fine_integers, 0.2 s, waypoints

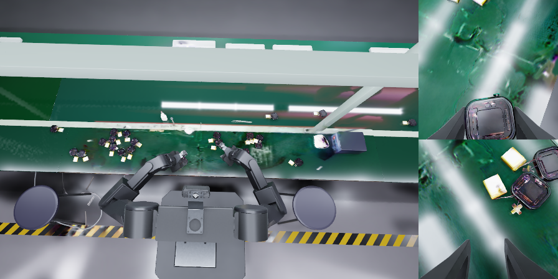R 358 -124 45, 29 48 -83, 83 -55 -3, 34. L 312 105 60, 26 -55 -80, -90 -44 1, 47. Camera 30 -42 1261, 33 0 -95, 3 -100 1
35799,-12426,4531,-24267,-12913,-7239,3377,31162,10501,6026,22868,-14156,7623,4673

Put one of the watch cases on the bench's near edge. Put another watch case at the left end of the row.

35859,-12586,5137,-24231,-12951,-7298,4228,31219,11371,5920,22925,-14080,7493,3458
